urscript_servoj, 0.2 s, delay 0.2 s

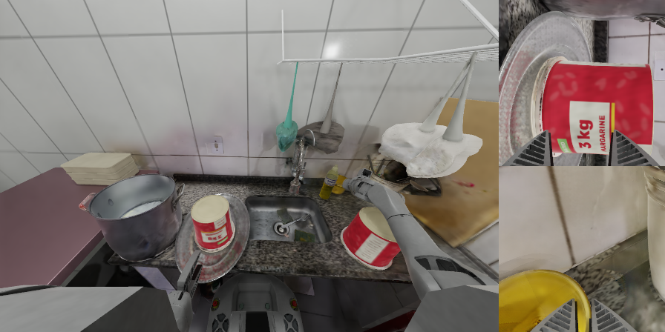R joints -59 -29 9 -80 49 -33 -26, 553 -578 211, 75 -39 -53, -54 -82 -17, 11. L joints 143 48 28 -139 -109 -48 -28, 108 203 249, 95 -4 -30, 30 -2 95, 55. Base. Camera -111 26 774, 84 0 -54, 0 -100 -1
servoj([-1.0293, -0.5001, 0.1645, -1.4047, 0.8484, -0.5829, -0.4505]) # right
rq_move(232) # right
servoj([2.5029, 0.8358, 0.4881, -2.4309, -1.9097, -0.8432, -0.4831]) # left
rq_move(139) # left
set_base([0.000, 0.000, 0.0000])

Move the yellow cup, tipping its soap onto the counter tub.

servoj([-1.0281, -0.5057, 0.1716, -1.4144, 0.8533, -0.5919, -0.4550]) # right
rq_move(255) # right
rq_move(136) # left
